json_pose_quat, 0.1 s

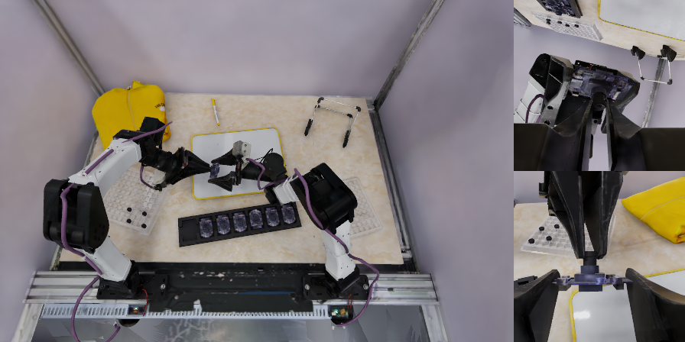R 327 73 147, 8 99 11, 100 -8 -1, 64. L 325 100 163, -4 -74 -67, 96 16 -23, 13. Camera -82 -48 931, 46 -2 -89, 0 -100 2
{"right": {"position": [0.327, 0.073, 0.147], "rotation": [0.507, -0.492, -0.449, -0.547], "gripper": 0.064}, "left": {"position": [0.325, 0.100, 0.163], "rotation": [0.227, 0.557, 0.726, -0.334], "gripper": 0.013}}

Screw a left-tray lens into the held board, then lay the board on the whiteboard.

{"right": {"position": [0.326, 0.074, 0.146], "gripper": 0.023}, "left": {"position": [0.324, 0.100, 0.161], "rotation": [0.225, 0.560, 0.724, -0.334], "gripper": 0.000}}
